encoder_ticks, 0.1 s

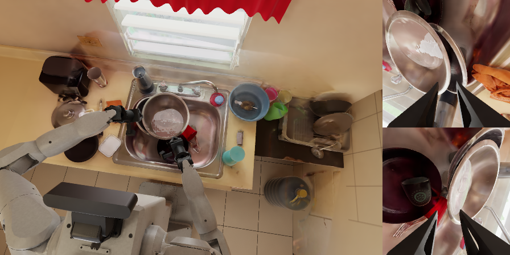R joints 16 -21 21 118 75 1 46, 437 -70 165, 64 39 -66, 60 29 75, 43. L joints 41 55 -63 -110 -48 -24 59, 530 145 233, 29 -27 -92, -14 94 -31, 35. Camera 198 -197 1304, 28 4 -96, 14 -99 0
2235,1807,2292,3393,2899,2061,2571,43,2509,2671,1328,792,1500,1776,2716,35

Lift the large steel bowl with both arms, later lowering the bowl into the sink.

2233,1807,2292,3392,2900,2062,2570,44,2509,2671,1328,792,1500,1776,2716,36
